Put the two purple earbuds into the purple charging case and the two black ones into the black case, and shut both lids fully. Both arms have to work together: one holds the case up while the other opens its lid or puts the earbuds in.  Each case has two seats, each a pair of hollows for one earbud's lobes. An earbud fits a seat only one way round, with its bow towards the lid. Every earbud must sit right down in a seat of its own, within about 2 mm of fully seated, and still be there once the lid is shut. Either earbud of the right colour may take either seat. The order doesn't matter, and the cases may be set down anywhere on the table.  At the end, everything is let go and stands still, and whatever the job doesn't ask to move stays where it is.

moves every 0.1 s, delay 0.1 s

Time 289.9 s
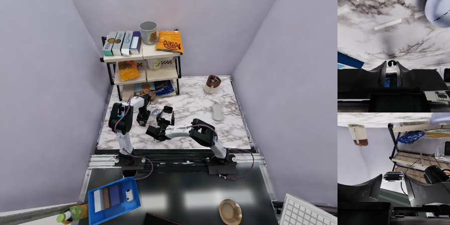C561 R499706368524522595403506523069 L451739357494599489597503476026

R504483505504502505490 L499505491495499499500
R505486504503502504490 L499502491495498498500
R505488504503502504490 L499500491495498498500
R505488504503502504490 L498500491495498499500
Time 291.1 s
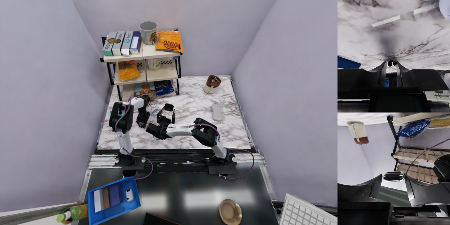C561 R500701369525519595403499525069 L450741355496599484597501477026

R499504499 L500499502
R499504499 L500499502
R499504500 L500499502
R499504500 L500499502
R499504500 L500499502
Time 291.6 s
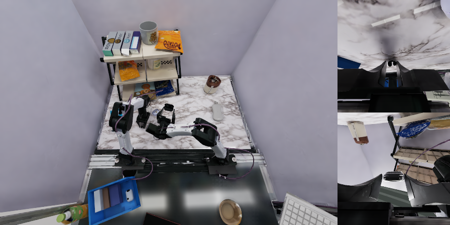C561 R500701369525519595403500525069 L450741354496599483597500477026

R499503500 L500499502
R499503500 L500499502
R499503500 L500499502
R499503500 L500499502
R499503500 L500499502
R500503500 L500499502
R500503500 L501499502
R500503500 L501499502
R499503500 L501499502501501500514
R499503500 L501499502501500500506
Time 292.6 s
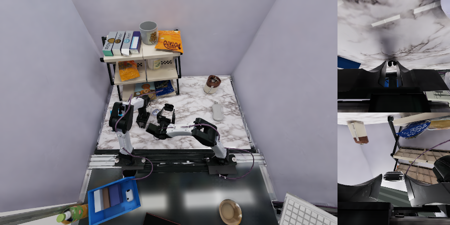C561 R500701369525519595403500525069 L450741354496599483597500477028

R500503500 L500499502
R500502500 L500499502501500500495
hold
hold
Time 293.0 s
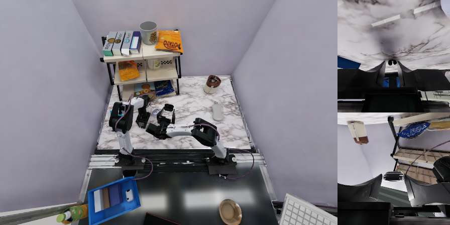C561 R500702369525519595403501525069 L450741354496599484597500477032

hold
L501487502
L501475502
L505462504505500500500
L509453504509500499500
L515448503514500499500
L519446504516500499500
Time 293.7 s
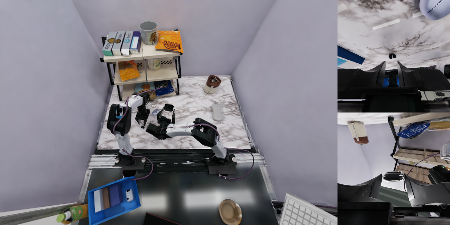C561 R500702369525519595403501525069 L452729358498600493597500477032

L523447505519500499500
L523448507520499499500
L521448509522498499500
L520448510522497499500
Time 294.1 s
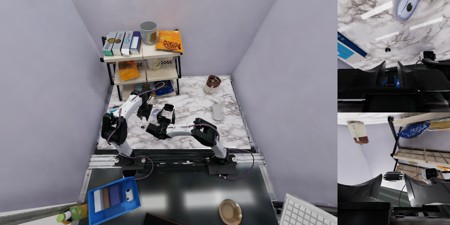C561 R500702369525519595403501525069 L460713359502599513597501474032

L520448513524497498500
L520448513524496498500
L524450513525496497500
L528451514526496497500
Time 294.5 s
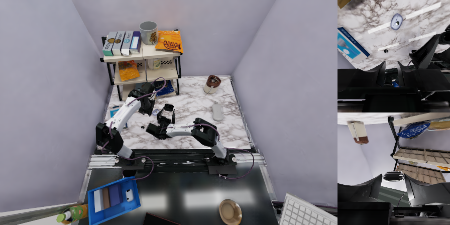C561 R500702369525519595403501525069 L466697361506594535597504474032

L536457512527496496500
L543461513528496495500
L547469514527495494500
L549473516527494494500
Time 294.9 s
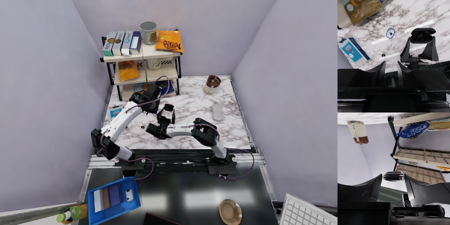C561 R500702369525519595403501525069 L476688360509586551596507472032

L540478518524492494500
L539483520523492493500
L536489521521492493500
L535494520519492494500
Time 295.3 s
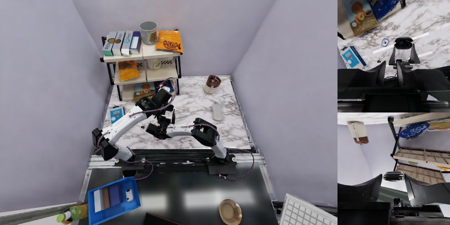C561 R500702369525520595403501525069 L490681361512572568596508474032

L530505520515493496500
L523513520512494497500
L516516520509494498500
L512512517508495498500
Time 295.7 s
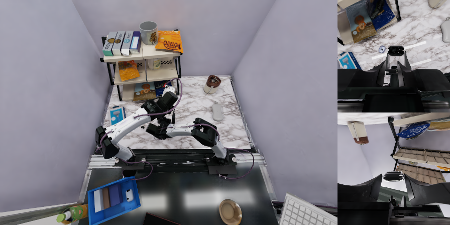C561 R500702369525520595403501525069 L496683364513565575597508476032

L511509515506496498500
L509510513505496498500
L507513513504497499500
L506516513503497500500
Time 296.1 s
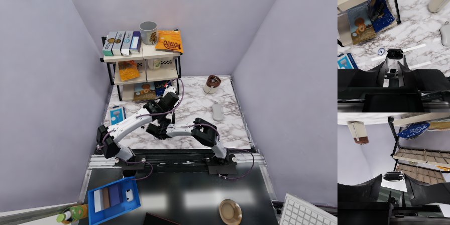C561 R500702369525520595403501525069 L498683366513563577597507477032

L505517513503497500500
L505515512503497500500
L504513510503497500500
L503510510503497500500
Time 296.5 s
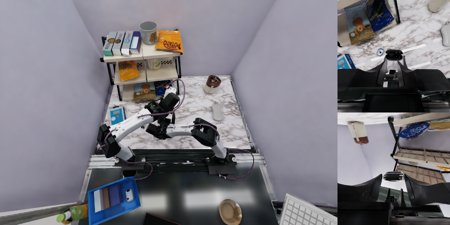C561 R500702369525520595403501525069 L499686366513563577597507477032

L503508509503497500500
L502509509503497500500
L502509509503497500500
L502509508502497501500
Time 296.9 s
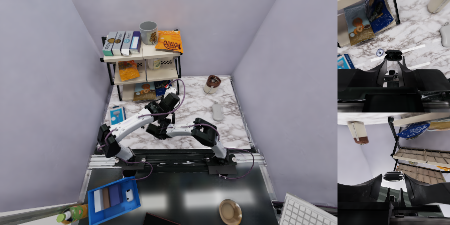C561 R500702369525520595403501525069 L499686367514562577597507478032

L501507507502498501500
L501503506
L500500504
L499498502
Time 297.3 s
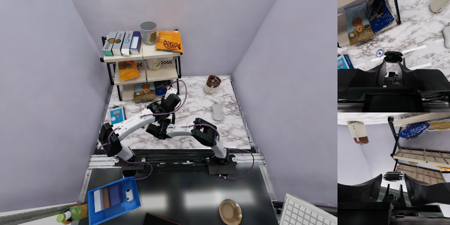C561 R500702369525520595403501525069 L500688369512561578598508479032

hold
hold
hold
hold
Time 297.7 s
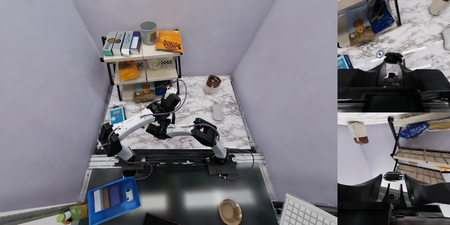C561 R500702369525520595403501525069 L500688369512561579598508480032

L498504501500499499495
L496507503500498499495
L497506503
L499504505
L501502506
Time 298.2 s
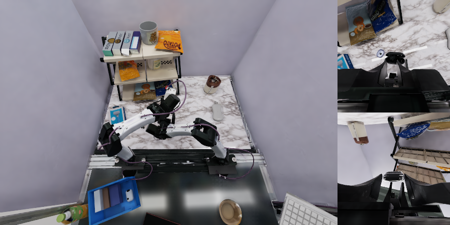C561 R500702369525520595403501525069 L498691370510561578598508481028

L501503506
L502505506
L504505506
L505505507
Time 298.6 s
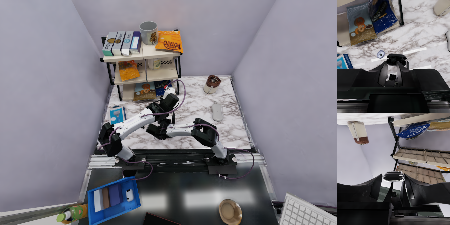C561 R500702369525520595403501525069 L497691371509560579598507483028

L506506507
L505505505
L506504502
L506502500499503498500
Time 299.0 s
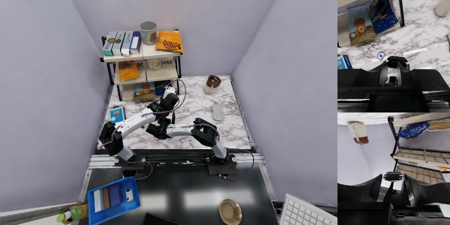C561 R500702369525520595403501525069 L497693373508560580598508484028

L506501500499503498500
L505502499499503499500
L505502499498502499500
L505502498499502499500
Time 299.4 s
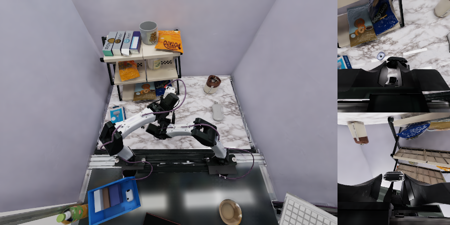C561 R500702369525520595403501525069 L498692374509560580598508483028

L504502498
L504501499
L503501499
L502501499
